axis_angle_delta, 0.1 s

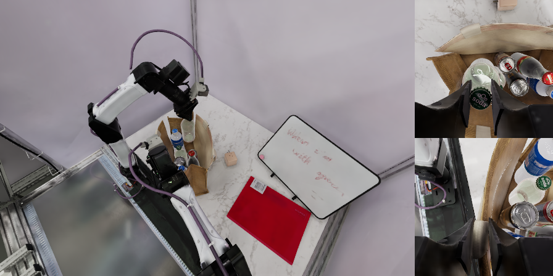R 104 128 231, 18 81 -55, 98 -21 0, 17. L 318 170 333, 49 -33 -81, -56 -83 0, 25. Camera -2 -240 858, 43 41 -80, 69 -72 0

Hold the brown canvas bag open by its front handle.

right position: 0.1 -0.1 -0.5; rotation: -0.88 0.12 0.47 1.2; gripper: 0.0
left position: 0.2 -0.2 -2.1; rotation: -0.74 0.58 0.34 0.1; gripper: 0.0
